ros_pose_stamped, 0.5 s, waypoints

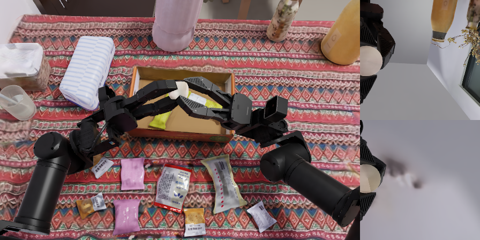R 518 -13 246, 19 91 37, 98 -21 0, 41. L 519 7 241, 28 -91 30, 7 33 94, 41. Camera 151 5 877, 42 -1 -91, 0 -100 1
right_pose: {position: {x: 0.5175, y: -0.0134, z: 0.2458}, orientation: {x: -0.434, y: -0.353, z: -0.646, w: 0.519}}
right_gripper: {position: 0.0414}
left_pose: {position: {x: 0.5194, y: 0.0069, z: 0.2413}, orientation: {x: 0.575, y: 0.136, z: 0.055, w: 0.805}}
left_gripper: {position: 0.0414}

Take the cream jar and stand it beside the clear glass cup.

right_gripper: {position: 0.0706}
left_pose: {position: {x: 0.5193, y: 0.0073, z: 0.2411}, orientation: {x: 0.575, y: 0.136, z: 0.054, w: 0.805}}
left_gripper: {position: 0.0000}
